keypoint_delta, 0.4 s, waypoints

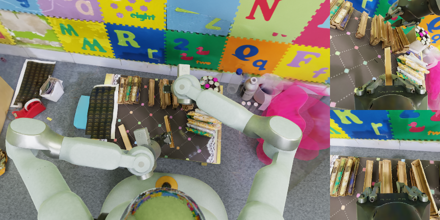R 26 1152 589, -21 88 42, 98 21 5, 38. L 22 1137 378, 34 74 58, 89 -45 6, 15. Camera 1249, 1 92 39, 100 -1 0

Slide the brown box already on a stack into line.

R492520510504501501495499501 L500500499496501500504497501
